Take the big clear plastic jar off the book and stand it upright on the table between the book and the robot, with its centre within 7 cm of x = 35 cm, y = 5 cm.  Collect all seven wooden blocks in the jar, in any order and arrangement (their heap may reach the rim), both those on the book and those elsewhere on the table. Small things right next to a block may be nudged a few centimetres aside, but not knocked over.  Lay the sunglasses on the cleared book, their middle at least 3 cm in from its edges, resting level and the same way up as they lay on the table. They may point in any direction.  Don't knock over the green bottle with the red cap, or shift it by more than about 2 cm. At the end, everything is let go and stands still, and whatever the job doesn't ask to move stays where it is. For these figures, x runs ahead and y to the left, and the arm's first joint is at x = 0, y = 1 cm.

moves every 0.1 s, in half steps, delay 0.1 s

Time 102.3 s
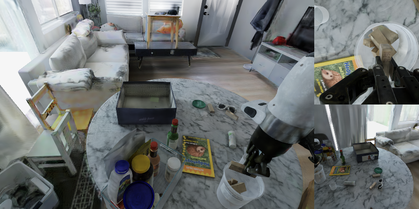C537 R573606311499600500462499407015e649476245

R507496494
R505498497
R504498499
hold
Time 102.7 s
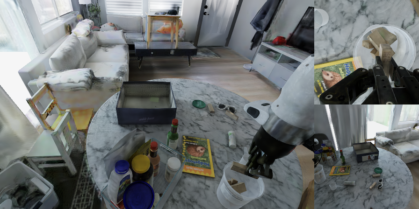C537 R573605309500600500461500408015e650477243

hold
hold
hold
hold
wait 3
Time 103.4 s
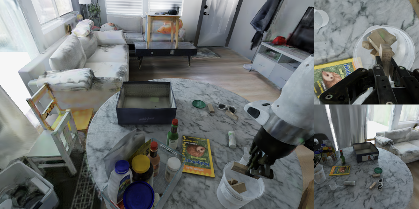C537 R574605309500600500461500408015e650477243

hold
R502530501
R505560503
R509590502
R505586505
R501570506
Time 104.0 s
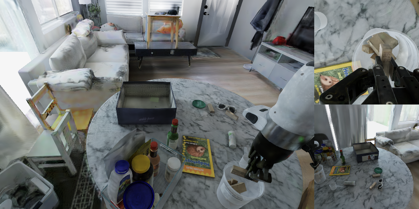C537 R575611309501600499462500408015e647476246

R498550509
R494532510503500503514
R497522511503500503508
R497514511503502503508
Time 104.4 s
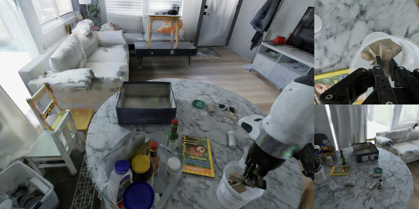C537 R575617308502600498462499407018e643476251

R497510511
R497472511
R497436511
R513414542503506503523
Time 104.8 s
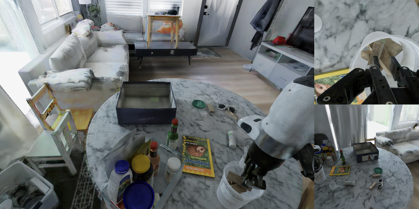C537 R575617309501600499462499408023e643476251

R532400572502510501522
R545430592502512501520
R551466597500512500511
R549500589498510500500
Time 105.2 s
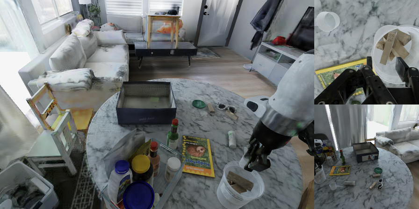C537 R578606319500600501456501410044e648476247

R546518585496510499500
R538526587496510499500
R533530593498510499500
R530532598498508500500
